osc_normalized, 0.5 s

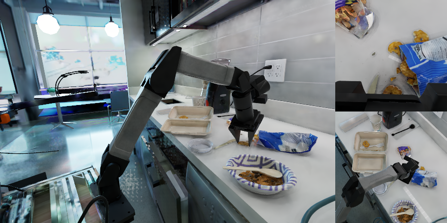R 466 -142 14, 48 7 -88, 13 -99 -1, 41. Camera -103 -444 283, 58 78 -23, 80 -60 -4

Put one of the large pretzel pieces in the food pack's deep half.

[-0.012, 0.005, 0.246, -0.047, -0.127, 0.002, -0.06]
